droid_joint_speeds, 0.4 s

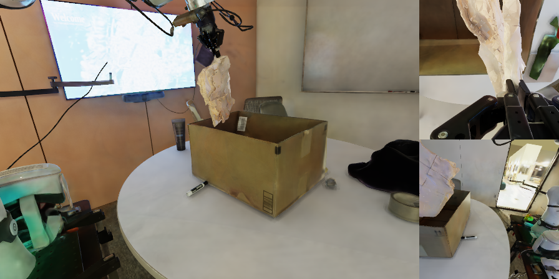R joints 14 17 -1 -75 0 117 4, 732 177 541, 42 9 -90, -17 99 2, 9. Camera 231 -545 462, 50 81 -30, 84 -54 -6

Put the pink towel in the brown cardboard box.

[0.05, 0.34, -0.03, -0.08, -0.10, 0.41, 0.06, 1.00]
